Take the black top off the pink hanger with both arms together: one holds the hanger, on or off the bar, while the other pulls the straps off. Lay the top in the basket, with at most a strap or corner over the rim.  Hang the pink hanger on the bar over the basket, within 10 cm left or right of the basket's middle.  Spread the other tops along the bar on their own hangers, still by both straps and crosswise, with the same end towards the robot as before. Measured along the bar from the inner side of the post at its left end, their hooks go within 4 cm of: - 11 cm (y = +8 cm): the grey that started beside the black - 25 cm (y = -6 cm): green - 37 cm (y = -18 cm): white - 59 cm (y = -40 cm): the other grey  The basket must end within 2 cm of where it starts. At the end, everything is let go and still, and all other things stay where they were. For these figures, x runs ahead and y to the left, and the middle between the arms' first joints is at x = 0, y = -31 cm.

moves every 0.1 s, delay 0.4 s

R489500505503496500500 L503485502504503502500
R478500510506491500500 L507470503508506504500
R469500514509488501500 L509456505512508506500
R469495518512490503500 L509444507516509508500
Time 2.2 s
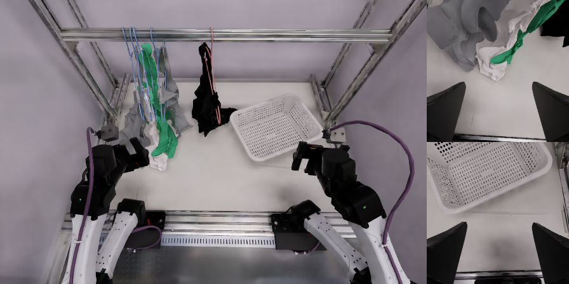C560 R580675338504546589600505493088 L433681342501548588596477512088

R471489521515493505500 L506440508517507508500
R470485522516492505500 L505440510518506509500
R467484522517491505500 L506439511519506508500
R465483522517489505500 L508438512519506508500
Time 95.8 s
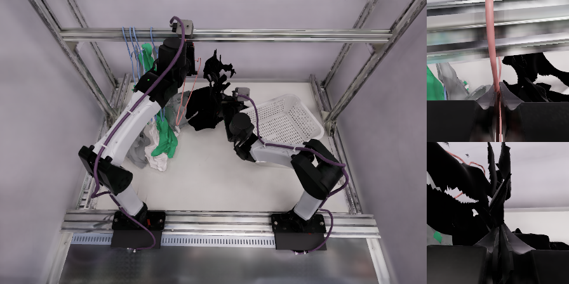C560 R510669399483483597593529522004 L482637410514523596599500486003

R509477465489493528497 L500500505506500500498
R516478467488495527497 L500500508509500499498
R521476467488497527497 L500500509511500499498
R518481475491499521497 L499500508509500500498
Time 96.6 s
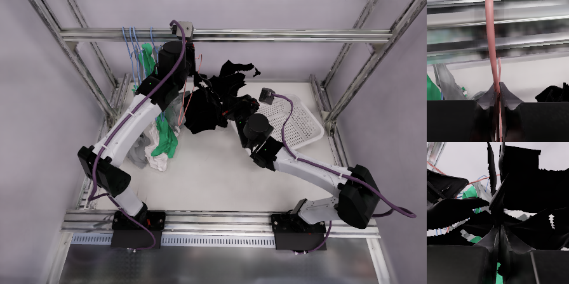C560 R513649381478487597562575524004 L483637411515517598599499485003

R532480478492504511497 L497499508509499500498
R531481481493505509497 L496499507509499500498
R536477482493506506497 L500496504507499501498
R540477484493507504497 L504493502505498501498
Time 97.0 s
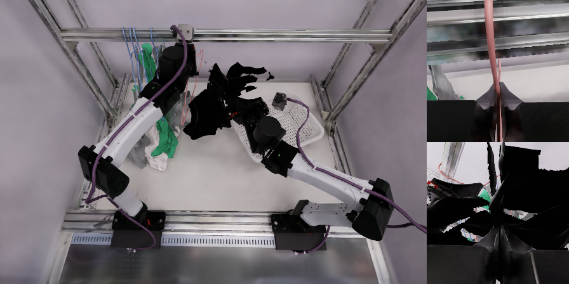C560 R518644374479491597548586518004 L484637413515509598599499485003

R538482487493507501497 L505493501503498501498
R542488497493506500497 L509491501503493501498
R545493506492504498497 L514490500503488501498
R537498510493503498497 L512490501504489500498
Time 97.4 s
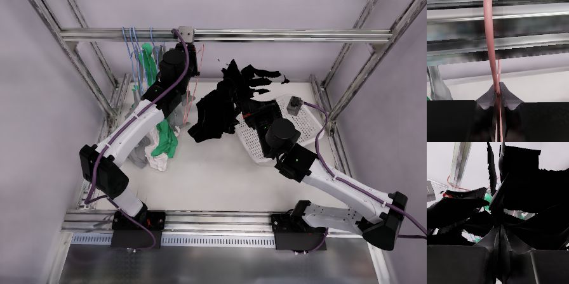C560 R527639368483496599542590511004 L485637414516504599599499484003

R530499513493498498497 L508492501504487500498
R525500515493494499497 L503492501504486499498
R520499515494492499497 L504493501504487499498
R524497519495493500497 L506495501504490499498
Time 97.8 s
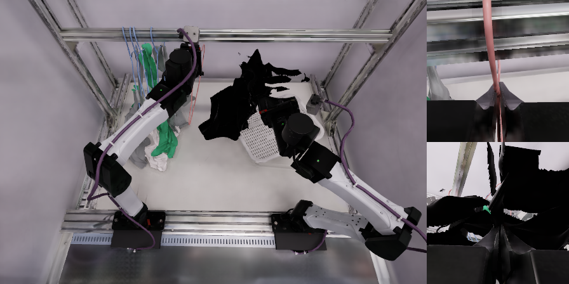C560 R540635368492501600542591502004 L489637414512504599599501488003

R518498519495490500497 L506498502503492499498
R513497517496490500497 L506499502503494499498
R518495520496491499497 L506499502503496499498
R518493519496490499497 L504499501502497500498
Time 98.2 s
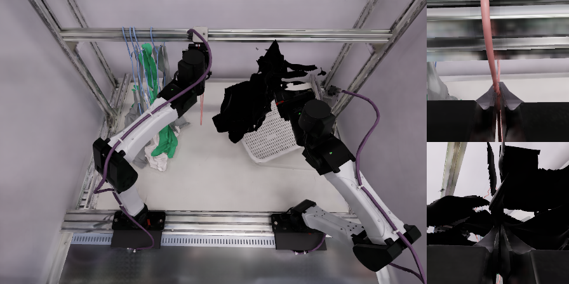C560 R553636374495508600544590495004 L491637414503504600600501497003

R516490517498490499497 L503499501
R521491519498491498497 L504499501502498500528
R521493519498490497497 L503499501502499500528
R517491517498490497497 L503498501502499500524
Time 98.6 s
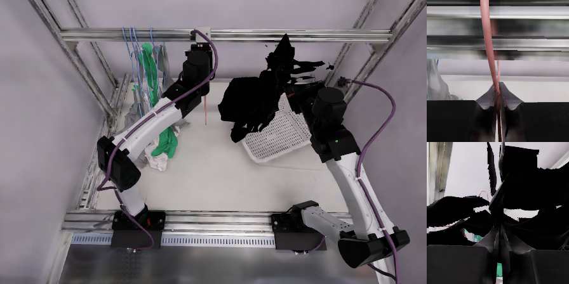C560 R561639382492516598544589489004 L492637415498503600600501502003

R519497518498491496497 L498487500505498497500
R517503516498491496497 L494478499507498494500
R513514512498492496497 L494472486507498494500
R510523509498493496497 L495468472507498494500
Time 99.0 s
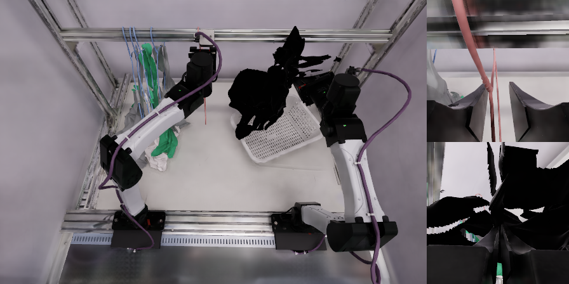C560 R570640389488522597544589486004 L494642415499506600600505501029

R503531504499494496497 L494466460506498495500
R499539501499495496497 L494462453505499495500
R499530501500496496497 L490466464505498495500
R500524500502497496497 L483474469503497497500
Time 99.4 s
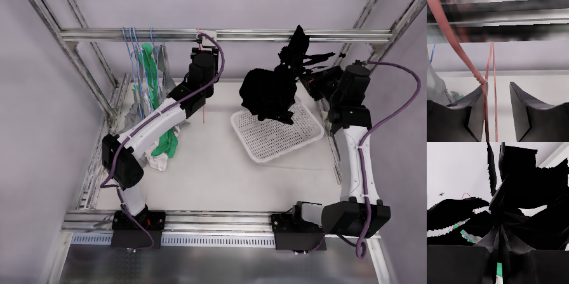C560 R577644395485527595546587482004 L495642414499506600600506501030

R500523499504498495497 L479484472501496499500
R500518499504498496497 L482491478500496500500
R501518499504498496497 L472491483500496500500
R502515500504499496497 L460490489500496499500
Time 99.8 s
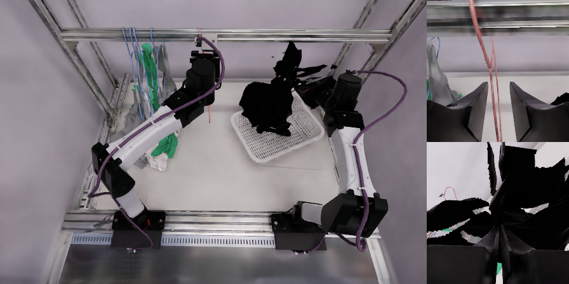C560 R576658395482535592547585477004 L496633403501501600600502499030

R502518501504499495497 L449492492500495499500
R501521500503499496514 L444490495500496499507
R502524499501499496500 L443489497501496498507
R502530498499499496500 L447492497501498499506
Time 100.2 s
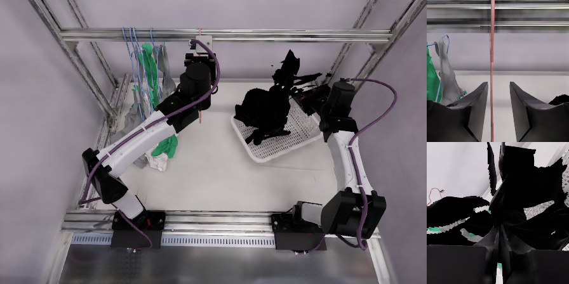C560 R577667395482537591548584476004 L493631397499501600600502501030

R501520498500499496492 L464497498
R502511500502499496504 L465498498500500500500
R502507500502499496506 L464497498
R501509500502499497511 L455498498499499500500
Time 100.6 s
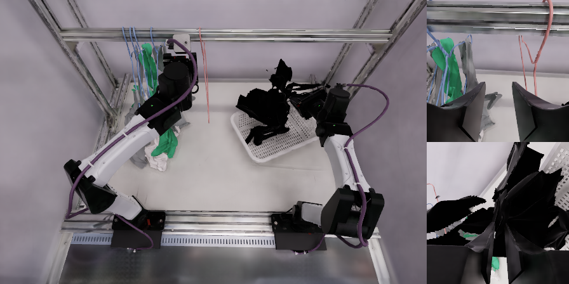C560 R577674395481536591549584477016 L477628395493501600600501507037

R501509499 L463496497
R501511499500499498514 L465494496500500499507
R501511499500499497514 L466496497500501499507
R501514499499499497510 L457500499499500500505
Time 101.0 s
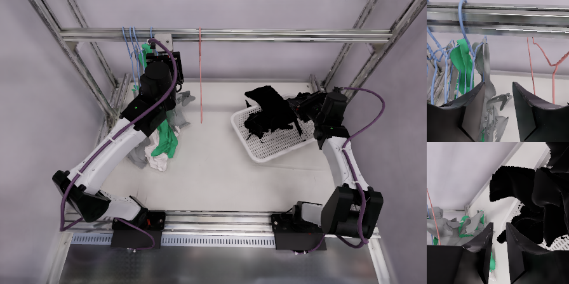C560 R577677395482536592551583478019 L465628395490501600600502510037

R501514498 L465499498
R501518498 L468499502
R501521498498499498500 L471500506501503499500
R501525497498499498500 L466503511
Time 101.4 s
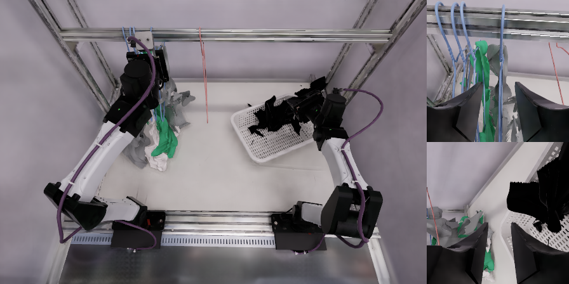C560 R577679395482535592551583478033 L453626394487501599599501513044

R502522498498499498500 L471503509
R502524498498500497500 L487498504501504498500
R503525498497500497500 L499496501502505498500
R503527498497500497500 L503496500502504498500
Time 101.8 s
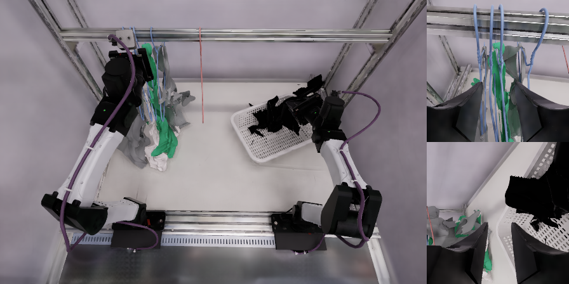C560 R577682395482536591551583478033 L441626396485502599599502515044

R502523498497499497500 L500496500502502498500
R502521499498499497500 L499496499
R502518499498499497500 L498496499
R502519499498500497500 L497496499
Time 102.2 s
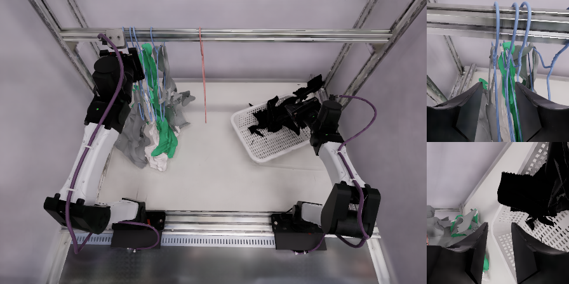C560 R576687394481537591551583477033 L436627397486503599599502514044

R502520498498500498500 L497496499
R503520498498500498500 L498496499
R502520498498500498500 L500496499
R503516499498500498500 L500496499
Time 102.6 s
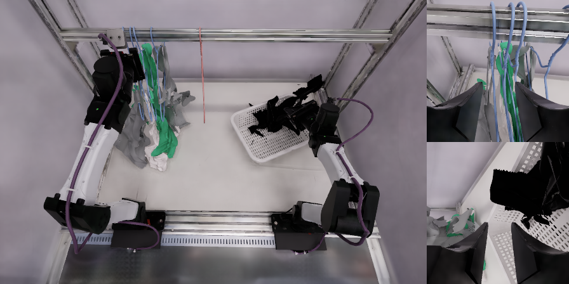C560 R576690393481538591552582476033 L436627398488503599599502512044

R502513499498499498500 L500497500
R503511499498500498500 L500498500
R502510499498500498500
R503510498498500498500
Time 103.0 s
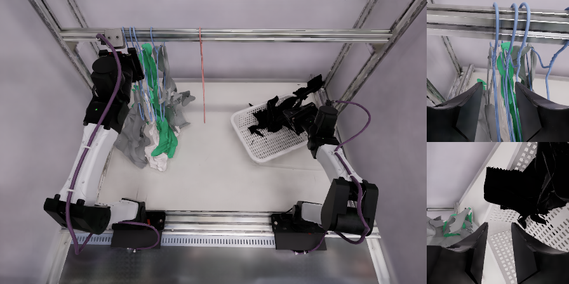C560 R576694393482539590552582475033 L436627397488502599599501512044

R502510498498500498500
R502509498
R502507499
R502504500
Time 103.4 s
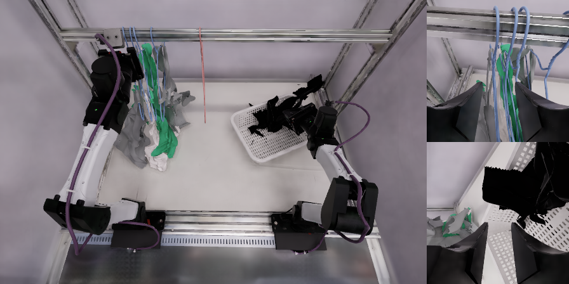C560 R576694393482539590552582475033 L436626397488501599599500512044

R501502500
hold
hold
hold
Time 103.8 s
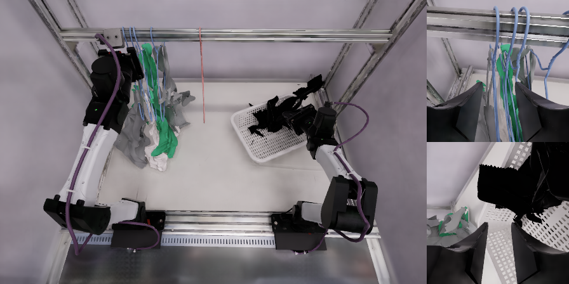C560 R577696393482541590553581474033 L436626397488501599599500512044

hold
hold
hold
hold
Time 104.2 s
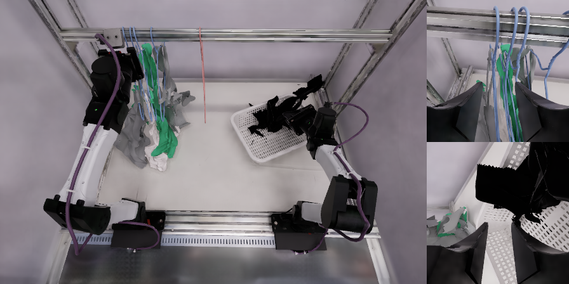C560 R577697393482541589553580474033 L436626397488501599599500512044

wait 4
R501499498500500500521
R501499496500500500521
R501497492497497497522
R501493488494494494508
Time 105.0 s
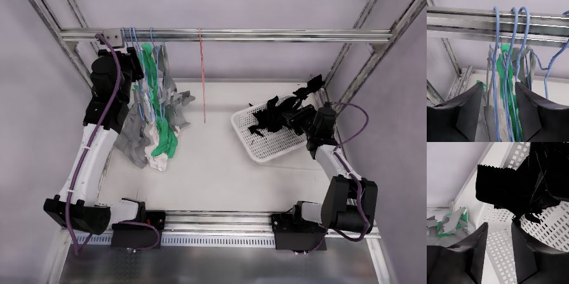C560 R577697393482541589553581474033 L436626397488501599599500512044

R502487483489491490505
R503478481487489487500
R500469480488487484500
R498472477488486483500
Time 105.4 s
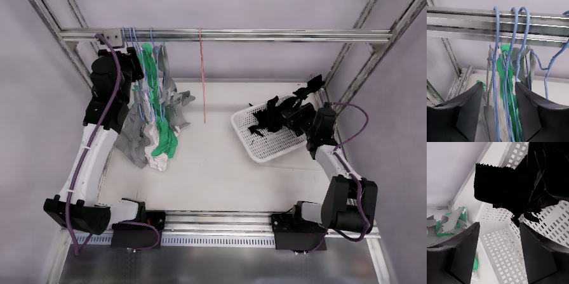C560 R577698392482543589554579473057 L436626397488501599599500512044

R495467478492486481500
R494460481498487480500
R492453485503487478500
R491448487507488478500
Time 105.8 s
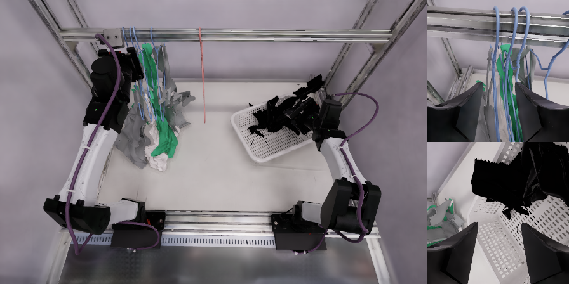C560 R579692390482553583566569470060 L436626397488501599599500512044

R492448486510491478500
R493451485513494478500
R493457481515497479500
R494458479518499480500
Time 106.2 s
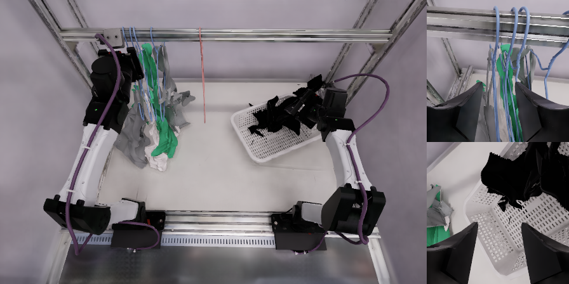C560 R577681387482557580580556479060 L436626397488501599599500512044

R496460479520502481500
R497464479521504482500
R497468481521505482500
R498468484521506482500
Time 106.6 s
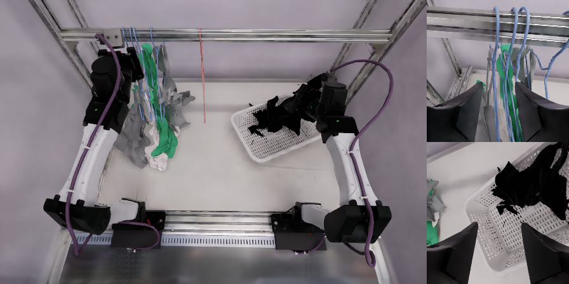C560 R574669384486549586591541492060 L436626397488501599599500512044

R502475491516506487500
R507481496511505492500
R510489500506505496500
R507495501503504497500
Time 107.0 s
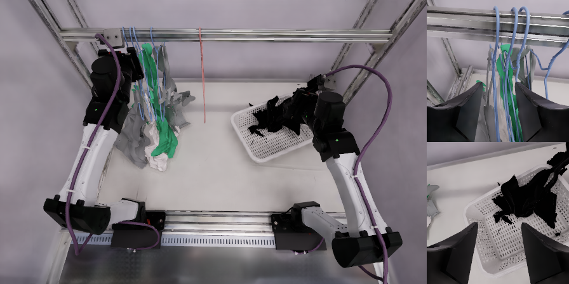C560 R570660377491533594596526500060 L436626397488501599599500512044

R505496500502503498500
R504496499
R503497499
R501497499
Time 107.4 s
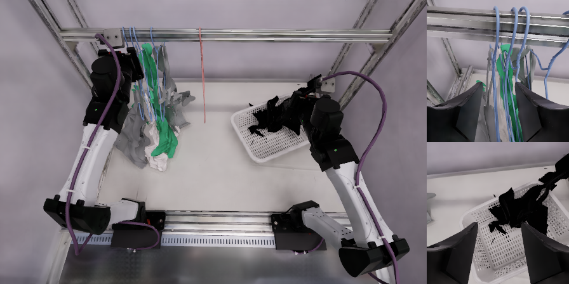C560 R569655376496524597598518500060 L436626397488501599599500512044

R500498499
hold
hold
hold
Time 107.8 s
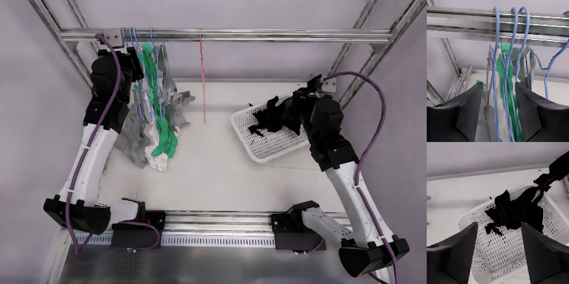C560 R570655376499523597599517497060 L436626397488501599599500512044

hold
R507509510497503499505
R515517520495507498505
R518522525494508498500
R522527530493511497505
R522528531493511496505
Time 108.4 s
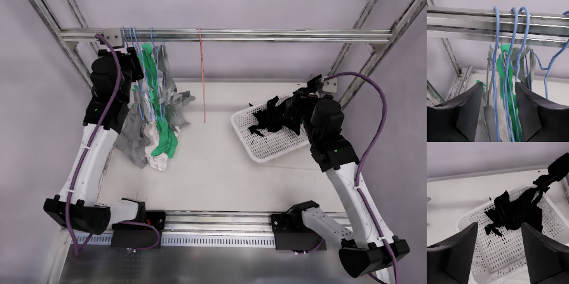C560 R571654376499522598599517497060 L436626397488501599599500512044

R522521528495511496500
R524521530495512496505
R526521531495512496505
R523516528496511497500
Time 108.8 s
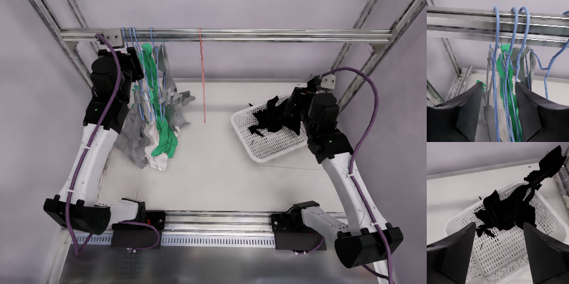C560 R576661383507528596598514488066 L436626397488501599599500512044

R525512531497512497500
R525505534498512497500
R522496531501510498500
R523494534500511498500
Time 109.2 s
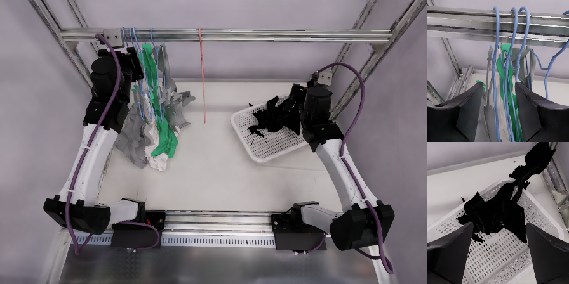C560 R582670391519535592597508477072 L436626397488501599599500512044

R524495535500511499500
R520491530500509499500
R520496529499509500500
R519498525499508500500
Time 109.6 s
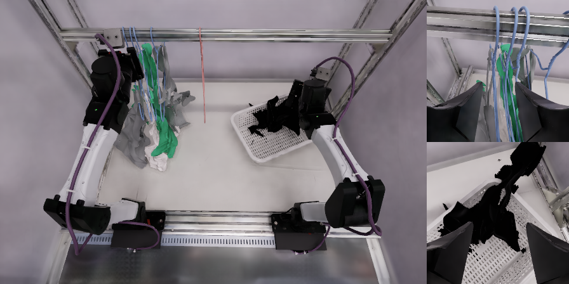C560 R588677399529540587594504467073 L436626397488501599599500512044

R518496526499509500500
R515499518498507501500
R513500515498507501500
R511499512498506501500
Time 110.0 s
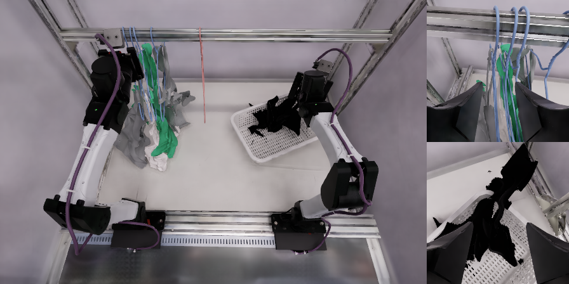C560 R594677409536541584592501460073 L436626397488501599599500512044

R511498513498506501500
R510501511498506502500
R510502509498506502500
R510502508498505502500
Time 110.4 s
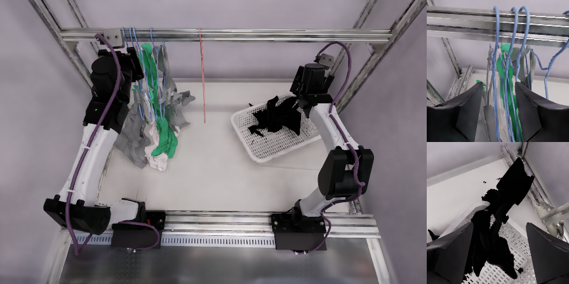C560 R597677415540541582590500456073 L436626397488501599599500512044

R509501508498505502500
R509500509498505502500
R507500507498505502500
R506500504499504502500
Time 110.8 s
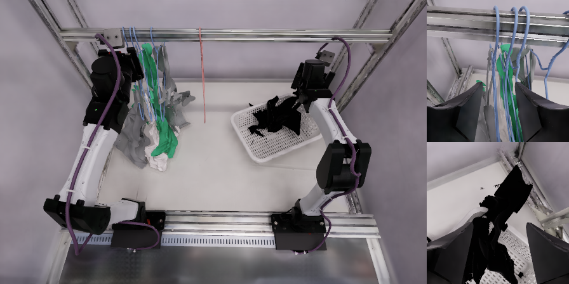C560 R599678418543542580588499453073 L436626397488501599599500512044

R505501501499504502500
R504500500499503502500
R504500500499503502500
R504500500499503502500
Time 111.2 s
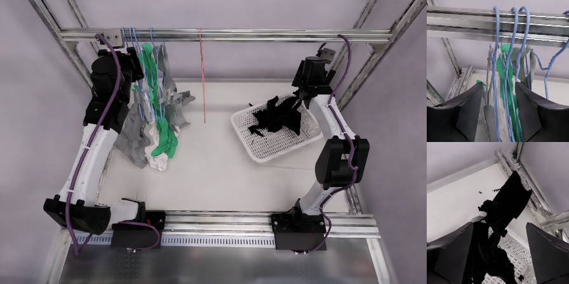C560 R601678421544543579588499452073 L436626397488501599599500512044

R504500500499503501500
R502501501
hold
hold
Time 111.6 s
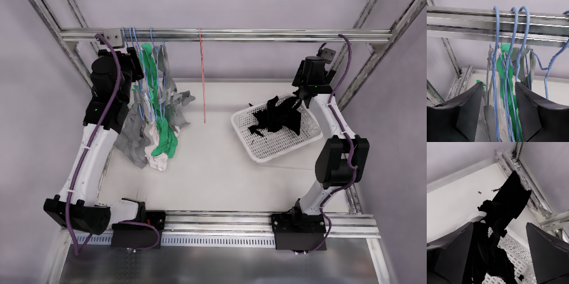C560 R601678421545543578587499451073 L436626397488501599599500512044

hold
hold
R499498500
R499498500
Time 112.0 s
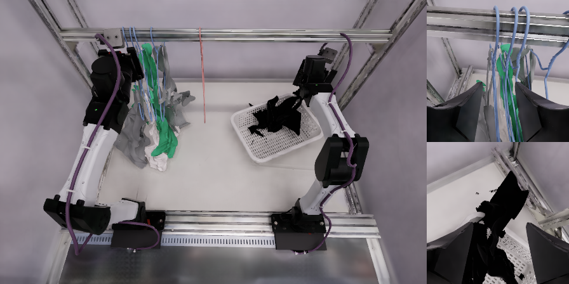C560 R602678421546545577586499449073 L436626397488501599599500512044

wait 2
R491496488502496499500
R483493476503492499500
R478492467504490499500
R472484462507487498500
R468478463509485498500
R469482466508485498500
R468486466507485498500
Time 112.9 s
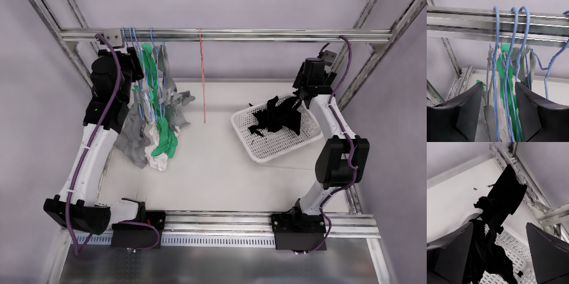C560 R601680417546546576586498449073 L436626397488501599599500512044

R468489466506484497500
R469493467505485497500
R468490467505485497500
R467486468506485497500
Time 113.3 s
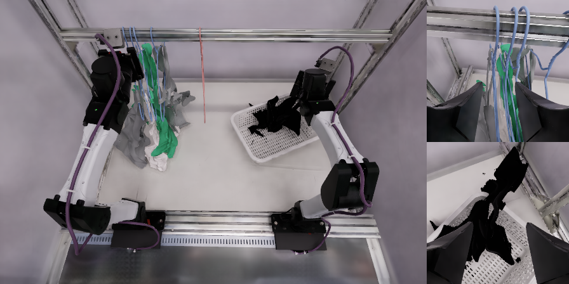C560 R594675405538540583591501458073 L436626397488501599599500512044

R467488470505486497500
R462483468506484497500
R457479465506484497500
R453476462506484496500
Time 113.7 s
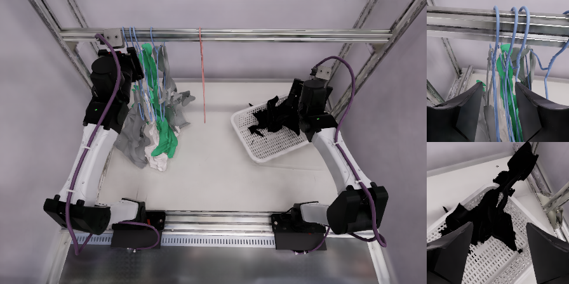C560 R586670395529534589595501469073 L436626397488501599599500512044

R453473461506484496500
R456473463505486495500
R458469466506488495500
R456465474507490496500
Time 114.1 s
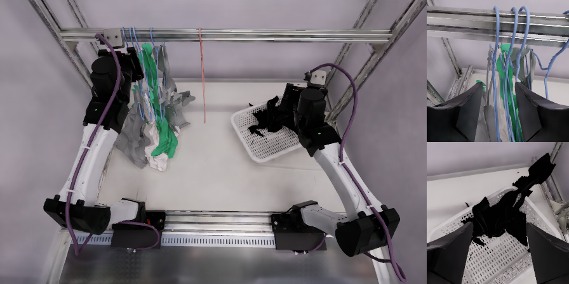C560 R573661386515525596599504484073 L436626397488501599599500512044

R456463480508491497500
R460469491507495497493
R462477500505497496493
R464482506504499496495
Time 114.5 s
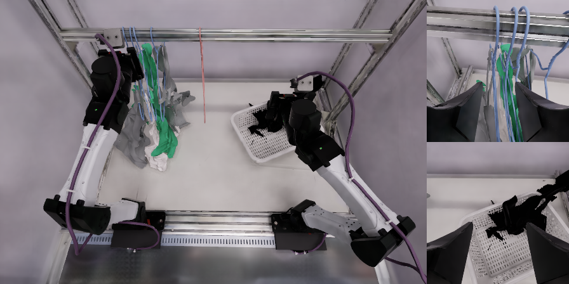C560 R556651375497517598600503502073 L436626397488501599599500512044

R464482510504499497492
R463478511505499499492
R462476513506499500494
R460477513506498500491
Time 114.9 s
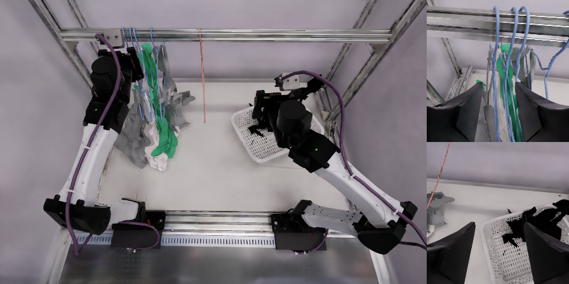C560 R542641371489511599599502511067 L436626397488501599599500512044

R459478513506498500492
R459478513505498500494
R459480515505499500494
R458482517504499500494
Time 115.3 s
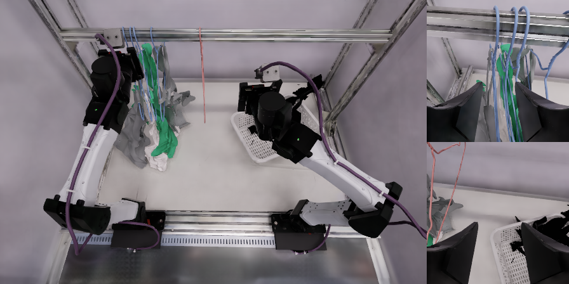C560 R530636375488508599599500512058 L436626397488501599599500512044

R460486517504500499495
R460490520503501499500
R460493521502502498500
R463495522502502498500
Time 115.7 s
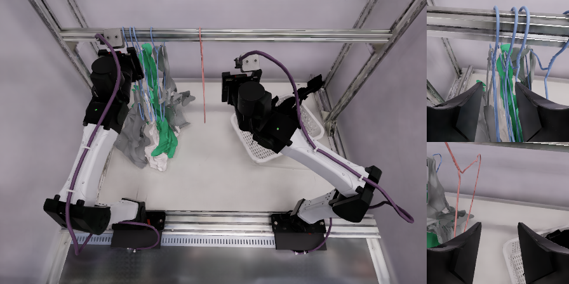C560 R517630380487504599599501513048 L436626397488501599599500512044

R473498515
R479502512500501497500
R482500509500501497500
R482498509500502498500
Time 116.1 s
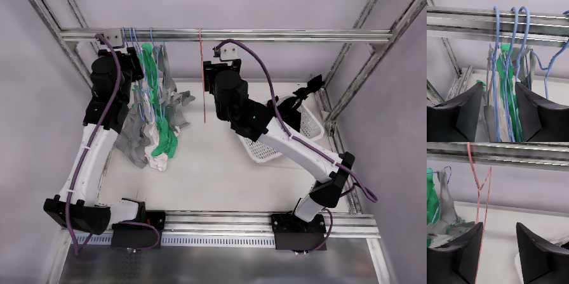C560 R504627387489502599599501511046 L436626397488501599599500512044

R482504508499501496500
R484509507498501495500
R486510505498500495500
R488508504499500495500
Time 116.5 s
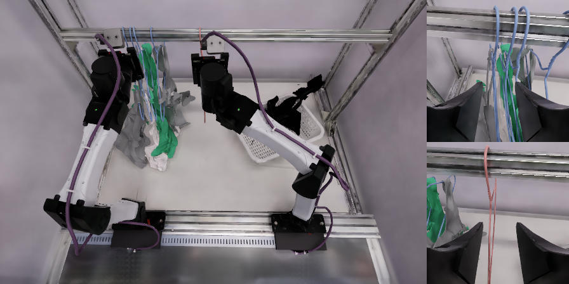C560 R498625392492500600600503508046 L436626397488501599599500512044

R489507503499499495500
R488506503499499495500
R488506503499499495500
R490507502498499495500
